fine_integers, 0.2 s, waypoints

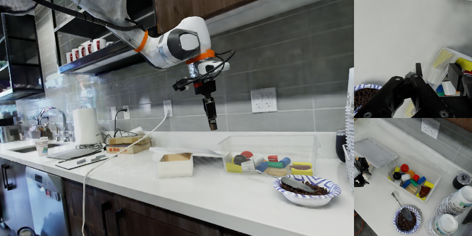R 630 -194 199, 15 -3 -99, 84 53 11, 43. Camera 0 -520 279, 80 60 -6, 59 -80 -10
62992,-19429,19864,14452,26183,711,4315

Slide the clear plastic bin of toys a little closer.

66384,-21335,18119,16791,25151,1089,4352
